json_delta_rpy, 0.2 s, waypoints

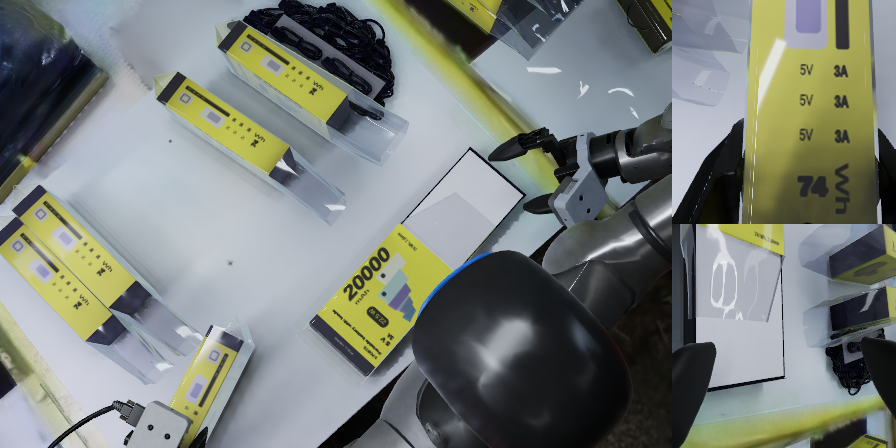R 125 -207 128, 45 64 -62, 77 7 63, 82. L 170 274 69, 22 -57 -79, -93 -38 2, 42. Camera 80 114 1017, 16 -14 -98, -66 -75 0

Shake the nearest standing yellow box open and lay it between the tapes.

{"right": {"position": {"x": 0.0, "y": -0.1, "z": -0.1}}, "left": {"position": {"x": 7.4, "y": -10.6, "z": 9.6}, "rotation": {"roll": -2.7, "pitch": -2.7, "yaw": 0.5}, "grip": 0.00}}
